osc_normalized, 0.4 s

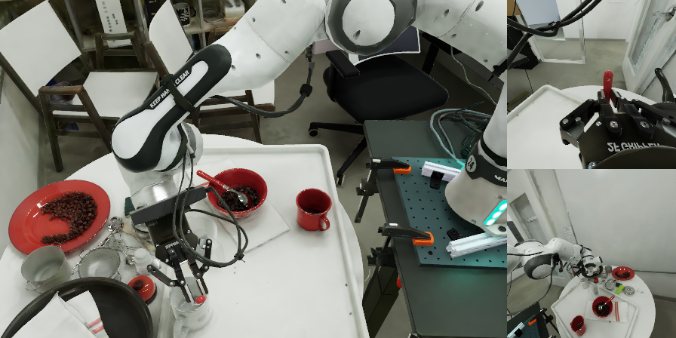R 579 237 198, -46 77 -44, 86 51 -2, 15. Camera 461 573 875, 3 -70 -71, -100 -5 0

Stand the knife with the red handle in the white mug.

[0.014, -0.024, -0.059, 0.004, 0.006, -0.001, 0.99]
